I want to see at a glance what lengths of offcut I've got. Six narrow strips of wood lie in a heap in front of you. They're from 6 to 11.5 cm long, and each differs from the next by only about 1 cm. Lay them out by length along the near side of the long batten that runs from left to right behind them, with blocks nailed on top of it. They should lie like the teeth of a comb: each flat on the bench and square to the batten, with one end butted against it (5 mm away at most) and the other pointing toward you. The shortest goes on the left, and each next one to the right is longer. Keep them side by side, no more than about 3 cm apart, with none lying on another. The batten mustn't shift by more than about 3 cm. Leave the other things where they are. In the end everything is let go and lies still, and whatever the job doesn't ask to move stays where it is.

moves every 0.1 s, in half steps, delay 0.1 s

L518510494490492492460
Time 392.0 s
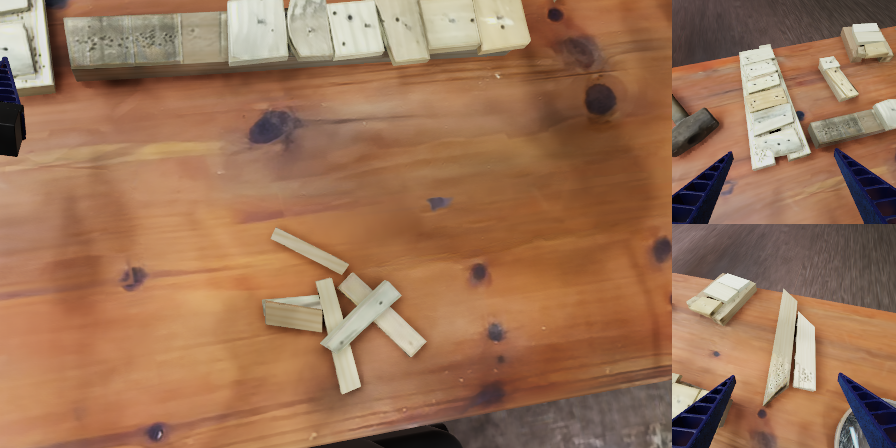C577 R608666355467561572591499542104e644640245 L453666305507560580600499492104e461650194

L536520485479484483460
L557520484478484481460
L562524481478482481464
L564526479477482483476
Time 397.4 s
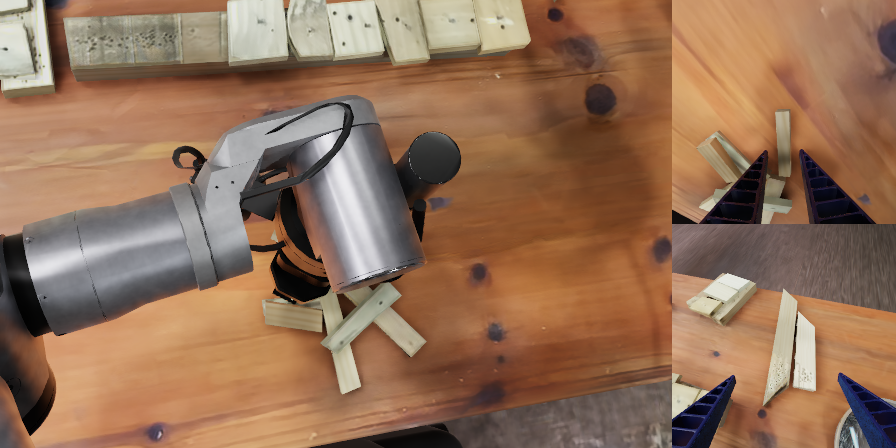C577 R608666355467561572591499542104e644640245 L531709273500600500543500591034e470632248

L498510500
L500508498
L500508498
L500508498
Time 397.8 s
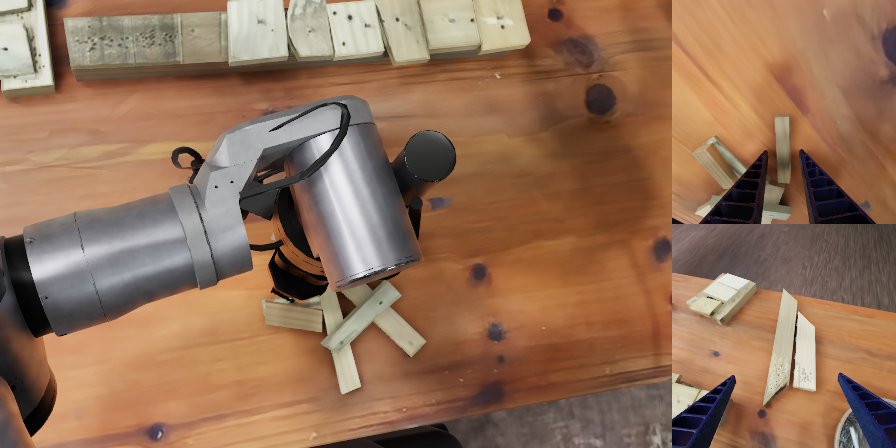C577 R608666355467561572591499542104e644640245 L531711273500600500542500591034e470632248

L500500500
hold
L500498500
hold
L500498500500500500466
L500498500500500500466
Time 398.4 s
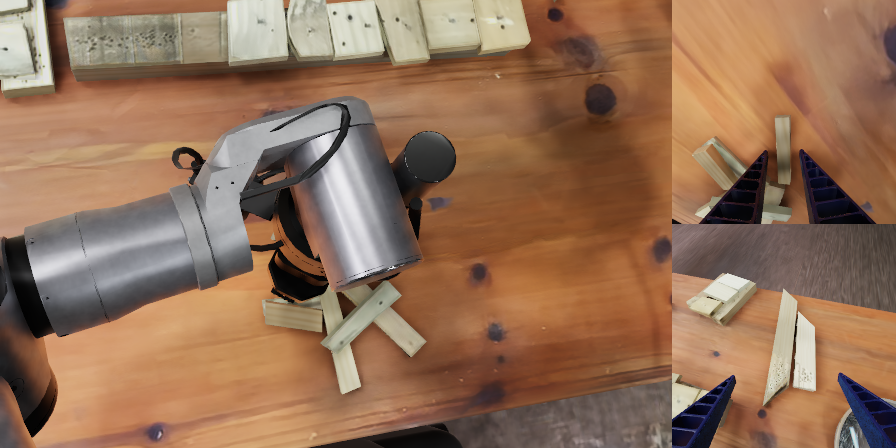C577 R608666355467561572591499542104e644640245 L531711273500600500542500591019e470632248

L500498500500500500481
L500498500500500500488
L500496500500500500488
L500496500500500500488
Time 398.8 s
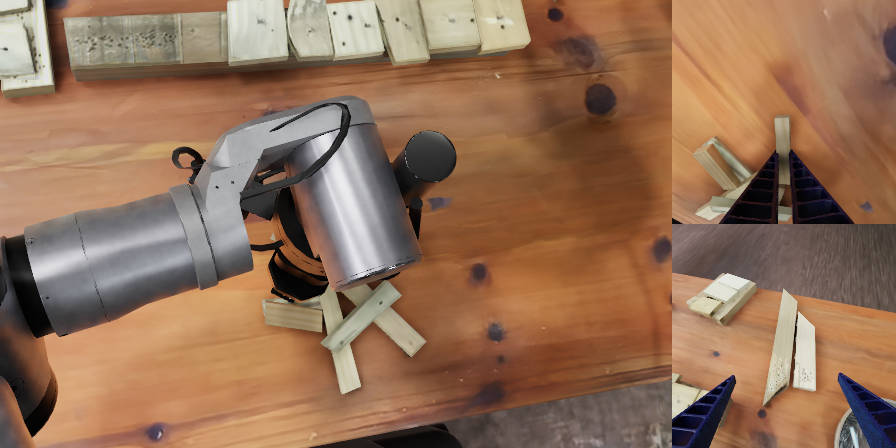C577 R608666355467561572591499542104e644640245 L531711273500600500542500591012e470631248

L500476500
L498456500
L482448515504514501490
L464448523508530502490
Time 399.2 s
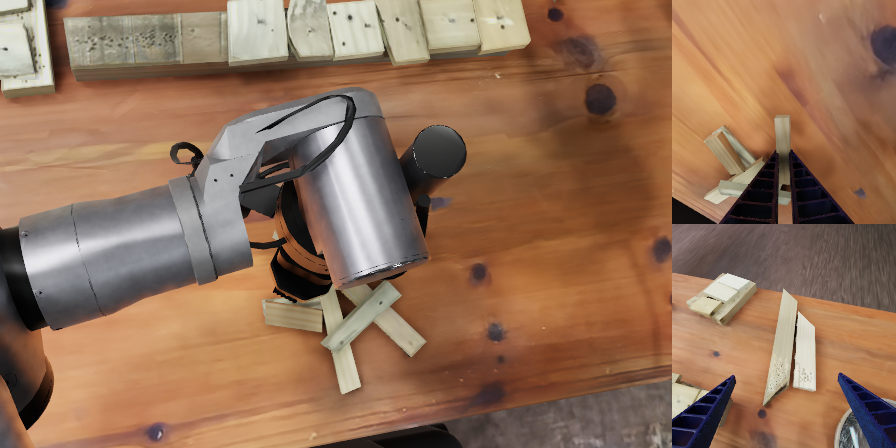C577 R608666355467561572591499542104e644640245 L530704274500600500546500589012e468629249

L450468532510532502490
L448490534507532504490
L450504530505532503490e472472498
L457510528505532503490
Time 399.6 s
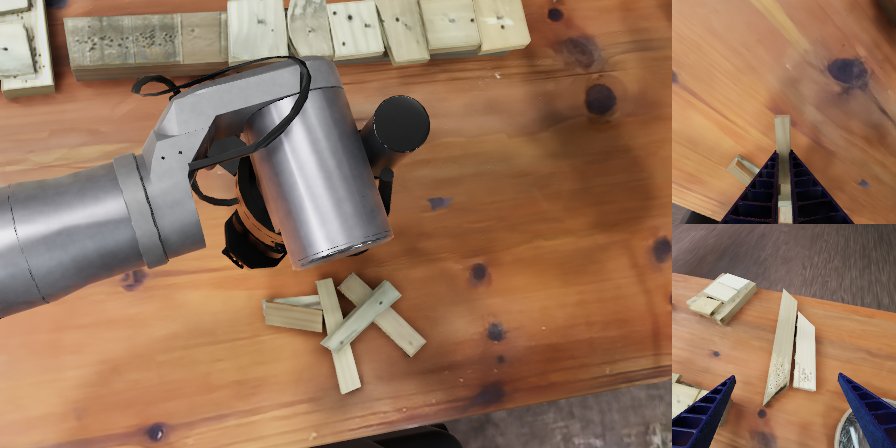C577 R608666355467561572591499542104e644640245 L520700280499600506567496574012e461623249

L460512526505532505490
L468514526505532505490
L472514525507532506490
L475512521505532505490
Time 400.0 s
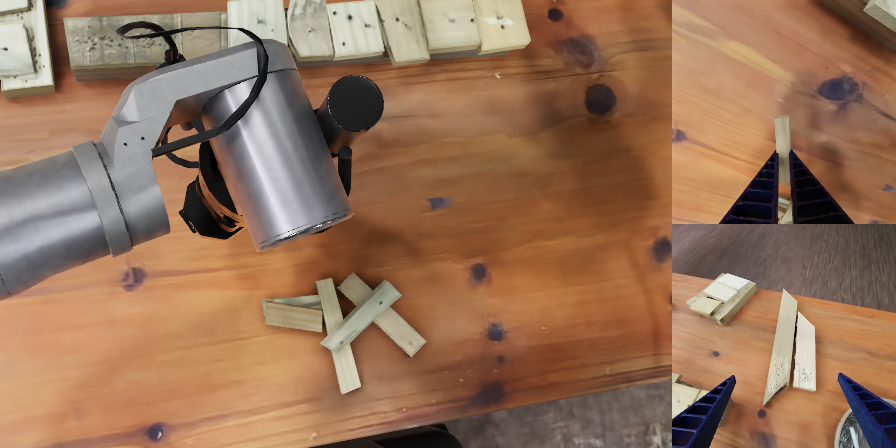C577 R608666355467561572591499542104e644640245 L513702286498599511584496554012e458619249

L480512518505532505490
L484512519505530505490
L490508510502518502490
L490506510502518502490
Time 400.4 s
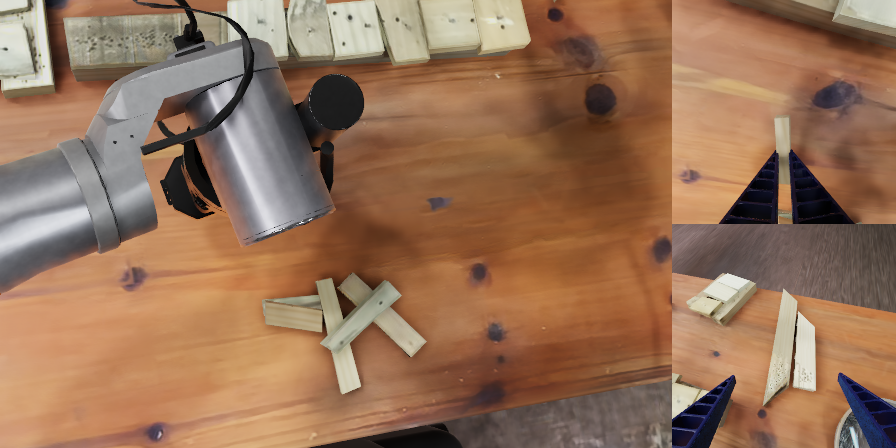C577 R608666355467561572591499542104e644640245 L511704289498599514593497536012e457618249

L490508510503524505490
L492506508503518505490e500506498
L492506508501520504490e501506496
L494508507501526504490
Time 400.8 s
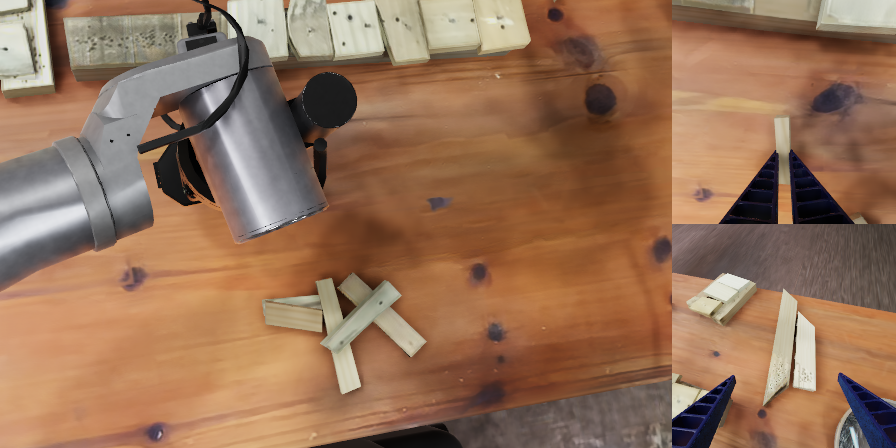C577 R608666355467561572591499542104e644640245 L509705291498599516598499520012e457618249

L497506505502518502490
L496506507502508502490
L492506508
L495504505
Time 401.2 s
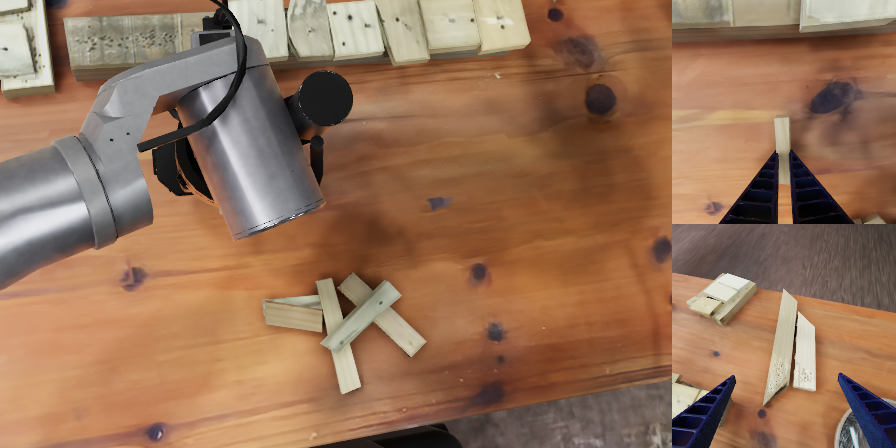C577 R608666355467561572591499542104e644640245 L509706292498599517599500511012e457618249

hold
hold
hold
L499504516496500499490
L497508532492500498490
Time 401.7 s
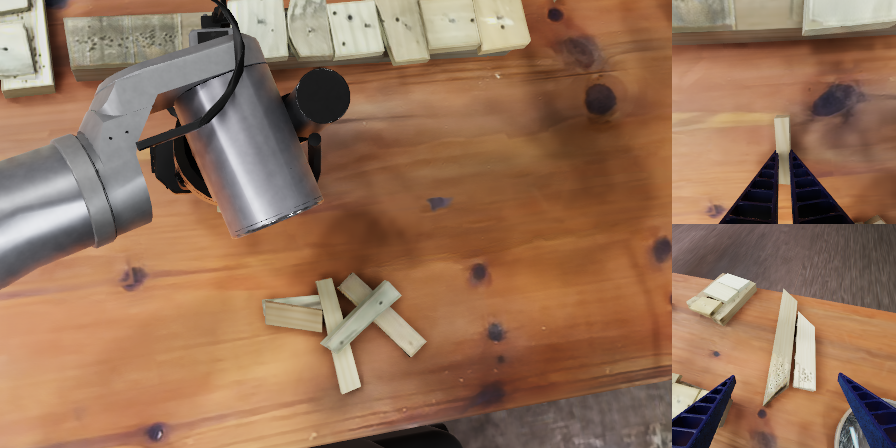C577 R608666355467561572591499542104e644640245 L508707293498599515599500510012e459618250

L495506540494498499490
L496504538494496499490
L497504532492498498490
L498504530494498499490
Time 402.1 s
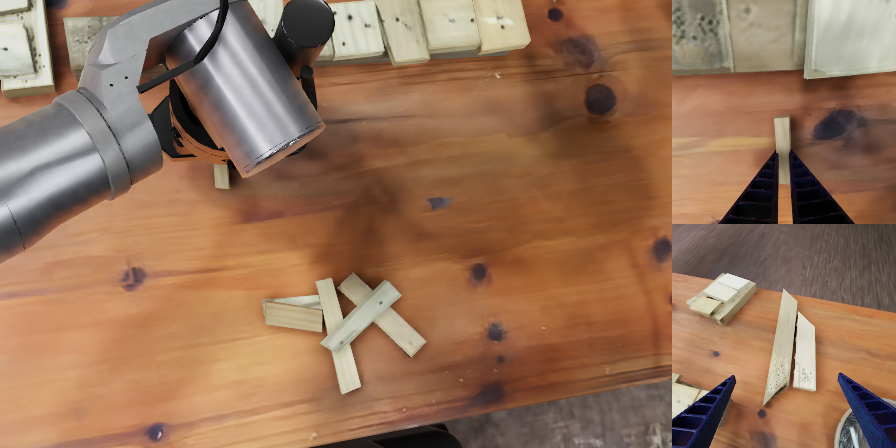C577 R608666355467561572591499542104e644640245 L508709300499600510599500511012e463618253

L496504526494498499490
L499502522492498498490
L499500514
L499500512496498501490
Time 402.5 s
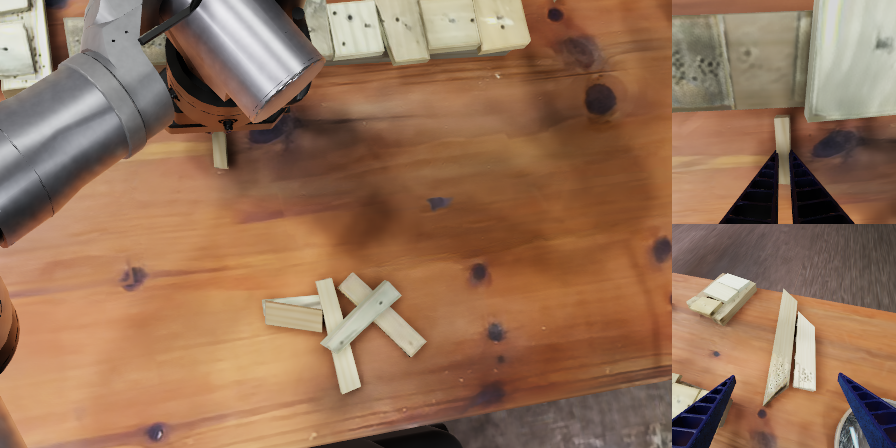C577 R608666355467561572591499542104e644640245 L507709304500600506599500512012e468618256

L500502510494500501490
L500500510
L498502510496498499490
L500502508492500498490
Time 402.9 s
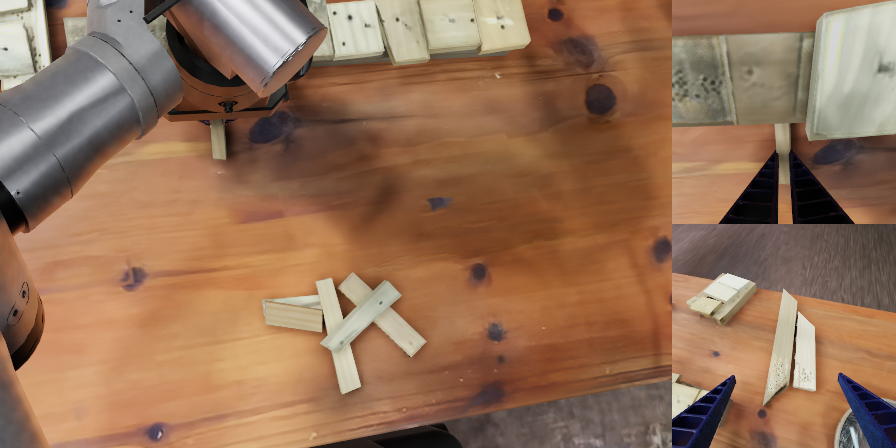C577 R608666355467561572591499542104e644640245 L507710306499600502599500511012e471618257

L500500508
L498502508
L501504506
L503502505
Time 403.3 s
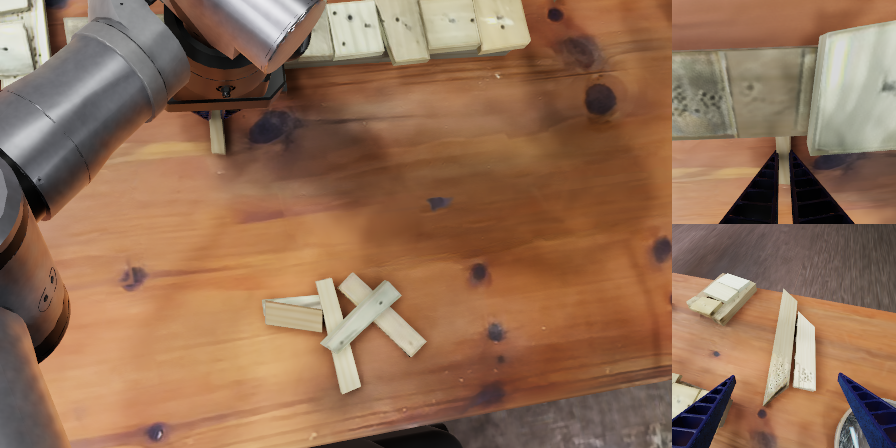C577 R608666355467561572591499542104e644640245 L506711308499600500599501511012e474619259

hold
hold
hold
L502500500500498498522
L502500500500498498523
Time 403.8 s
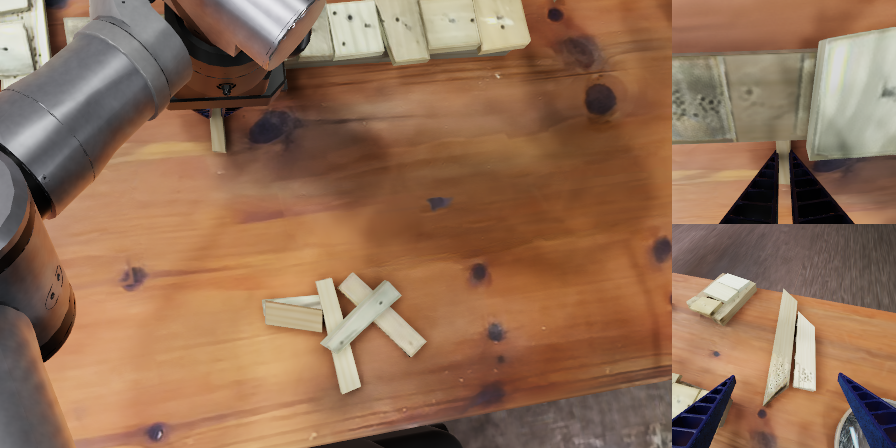C577 R608666355467561572591499542104e644640245 L507711308500600500599500512017e475619259

L500496498500500500517
L498494498
L498476498
L500456498
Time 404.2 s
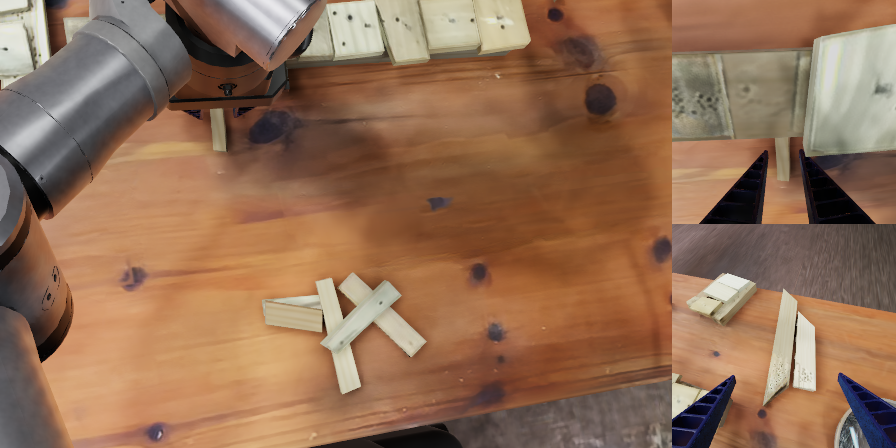C577 R608666355467561572591499542104e644640245 L507709307500600500599500512034e473617258

L521450480502508498500
L536456457505518497500
L543474444505520497500
L542492440503516497500
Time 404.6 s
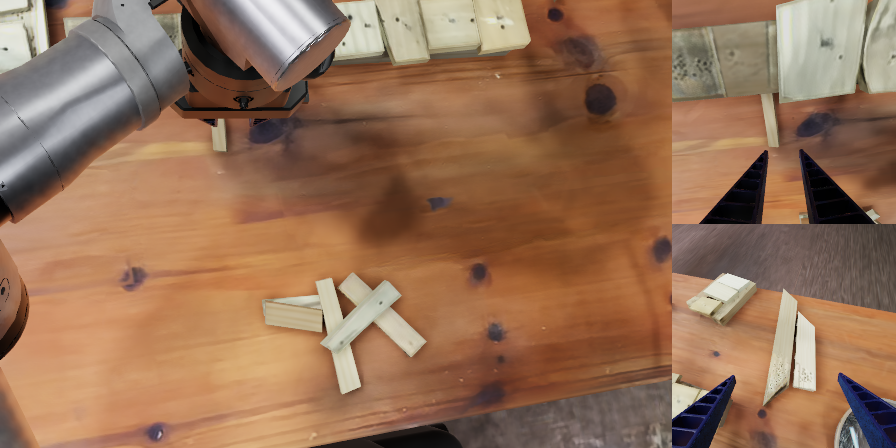C577 R608666355467561572591499542104e644640245 L513700301501600503600499503034e468615257

L542498438503516497500
L522500464502510498500
L523500462502510500500
L531502451504512499500
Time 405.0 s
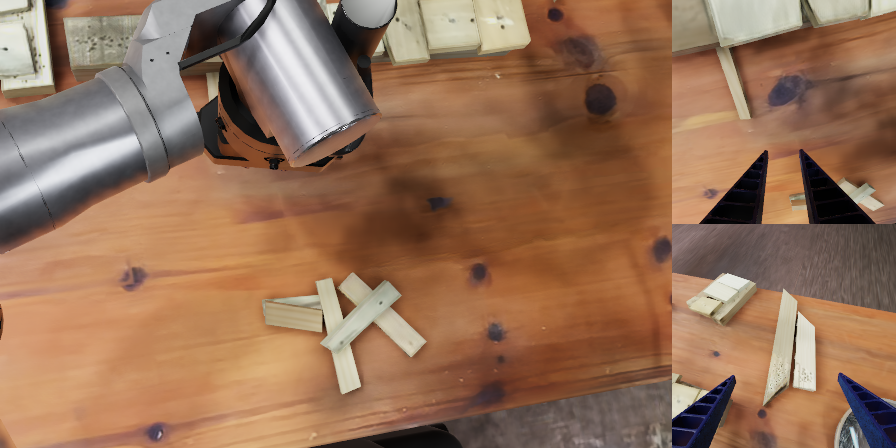C577 R608666355467561572591499542104e644640245 L519699292503600504600497495034e465616255

L541502441503516497500e501524488
L539502443502516498500e503526488
L546500440503518497500
L532500458502514498500
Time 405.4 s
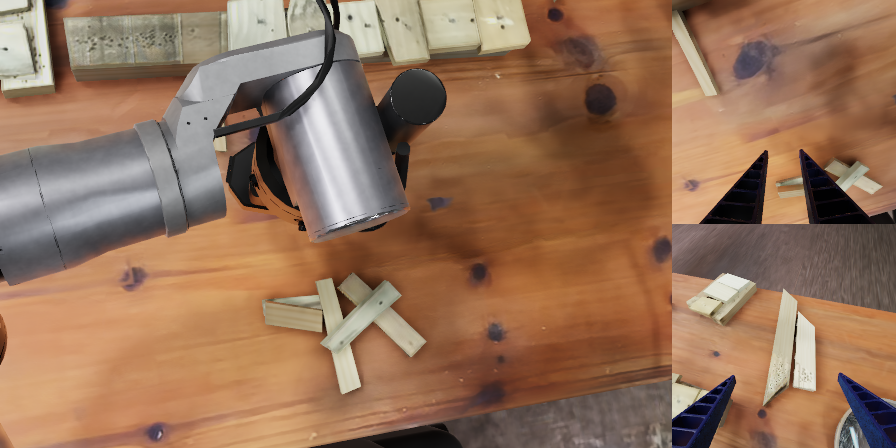C577 R608666355467561572591499542104e644640245 L528699280505600507598496483034e466619254

L527502461502516498500
L532502456505520497500
L534504448505522497500
L531504453504522499500
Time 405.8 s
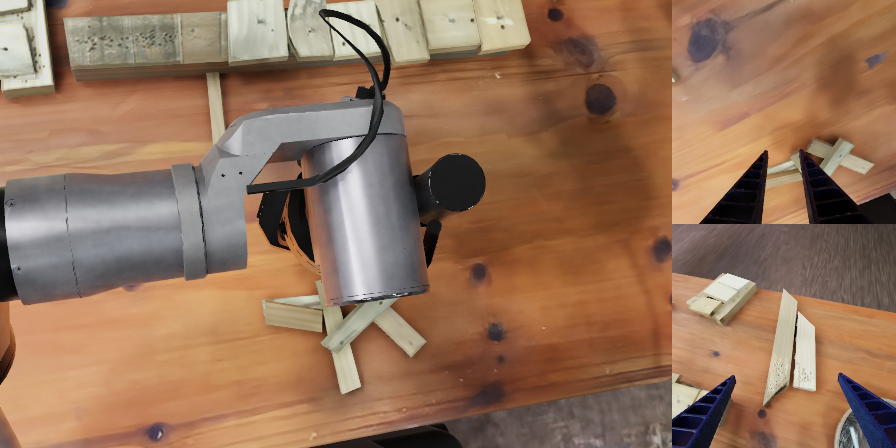C577 R608666355467561572591499542104e644640245 L534700272508599509595495470034e467621254

L527504461504522499500
L524506466504522499500
L521506470504522499500
L520506474504522499500e508516493
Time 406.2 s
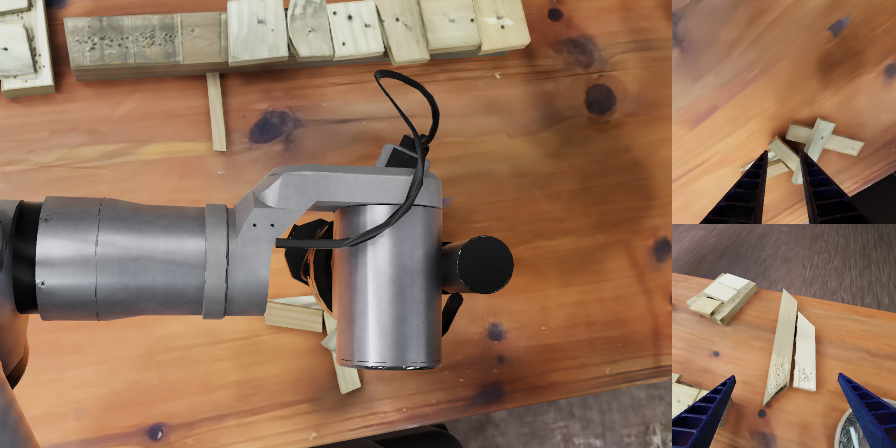C577 R608666355467561572591499542104e644640245 L539701265510599511589496455034e470623254

L517506477504522499500e506514493
L513506476502520498500
L507504485502512498500
L508504490502512498500
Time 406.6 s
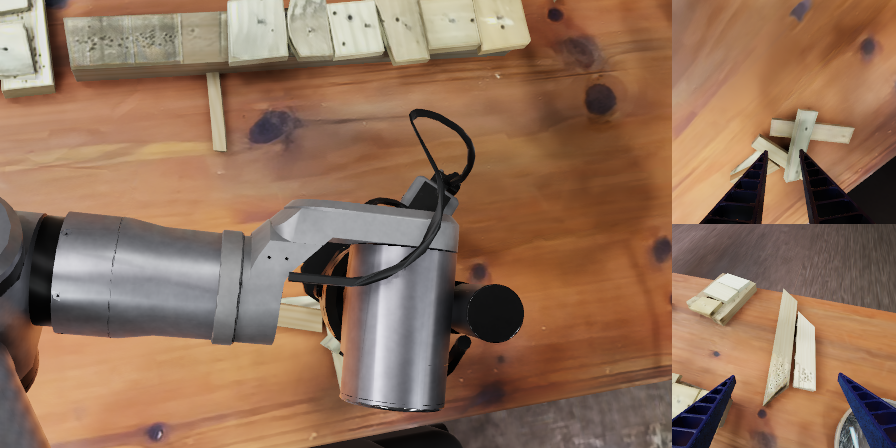C577 R608666355467561572591499542104e644640245 L542702261512599512583497444034e471625254

L509504488502516498500
L508504490502512498500
L508504493504514499500
L508504492504518501500
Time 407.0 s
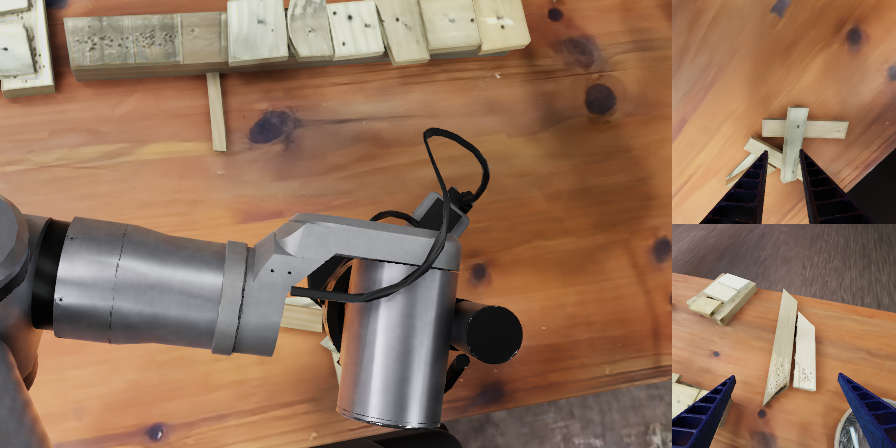C577 R608666355467561572591499542104e644640245 L543703259514598513577498436034e471625254

L506502491502512500500
L506502493504514499500
L506502491504520499500
L501502494502512500500
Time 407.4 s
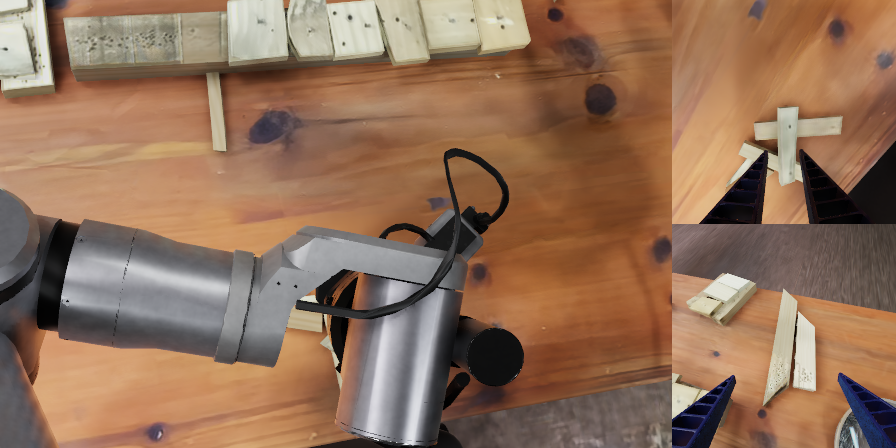C577 R608666355467561572591499542104e644640245 L545703257515598513568499427034e472625254

hold
hold
hold
L502504502
L503510503
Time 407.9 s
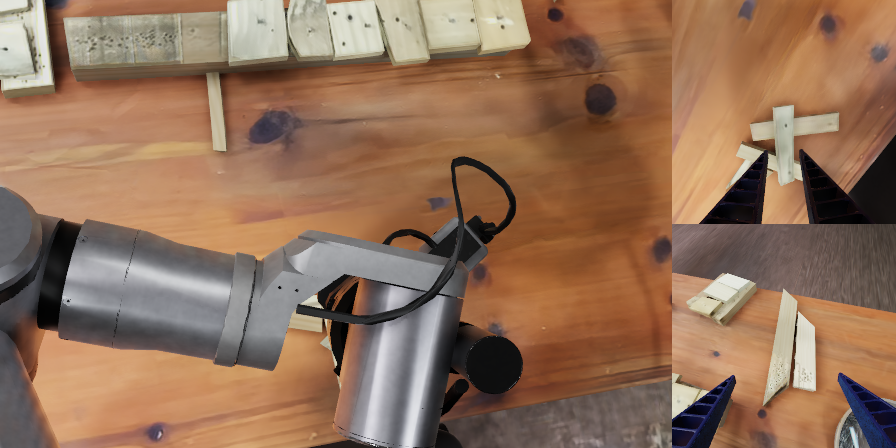C577 R608666355467561572591499542104e644640245 L544704258515598514567500426034e472625254

L506512501
L504512499500496500500
L502512498
L500510498
